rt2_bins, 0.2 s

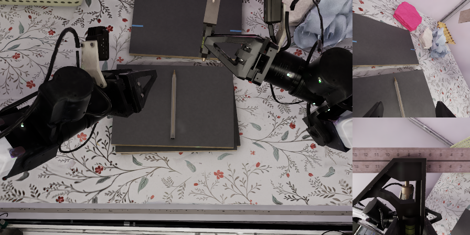R 319 -51 242, 36 92 15, 53 -7 -84, 27. L 297 76 152, 65 -61 -45, -29 -74 60, 58. Camera -7 -1 875, 30 1 -95, 1 -100 -1

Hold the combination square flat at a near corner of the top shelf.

0 124 134 128 128 128 131 255 129 134 138 104 125 114 98
